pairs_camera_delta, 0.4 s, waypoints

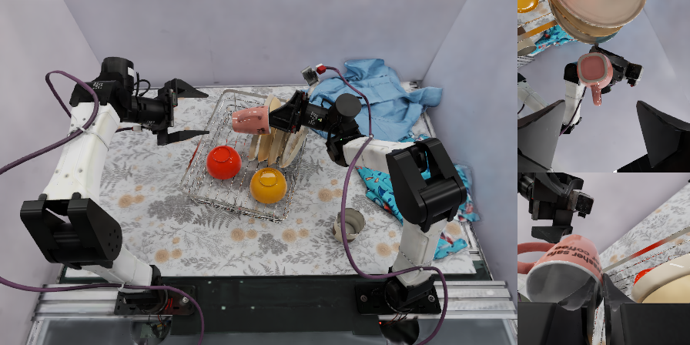R 15 -138 777, -96 -28 1, 10 -31 95, 6. L -132 -134 718, 74 -1 67, -3 -100 3, 80. Camera 849, -2 -51 -86

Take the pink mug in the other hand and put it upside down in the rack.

R: position x=-15 y=-16 z=-32 rotation rx=+5.4 ry=-5.6 rz=+1.1 grip=-6
